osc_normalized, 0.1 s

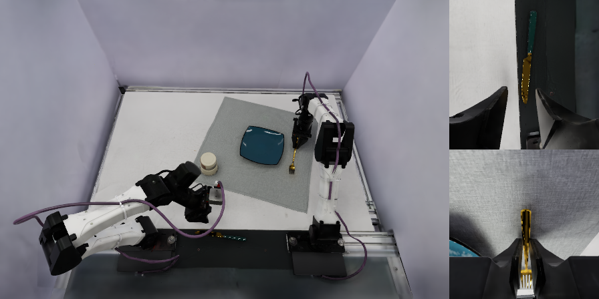R 422 -294 19, -5 1 -100, -28 -96 1, 8. L 63 86 129, -17 -72 -68, -98 2 21, 33. Camera -178 33 962, 52 0 -86, 1 -100 1

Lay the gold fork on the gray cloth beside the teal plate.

[0.004, -0.001, 0.001, 0.000, 0.000, 0.000, 1.00, 0.000, 0.000, 0.000, 0.000, 0.000, 0.000, 0.22]
